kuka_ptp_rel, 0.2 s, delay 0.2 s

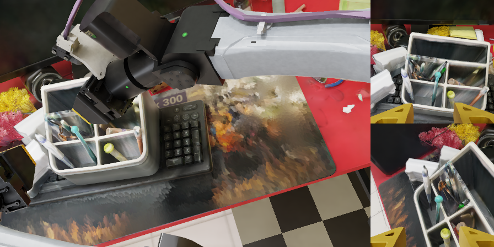R joints 57 111 102 -23 -10 10, 284 242 260, 30 80 -52, 84 -48 -25, 35. L joints 65 56 67 -73 56 51, 199 351 302, 87 -12 -49, -8 -99 9, 25. Camera -110 45 735, 53 11 -84, -21 -94 -26

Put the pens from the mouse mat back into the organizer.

END
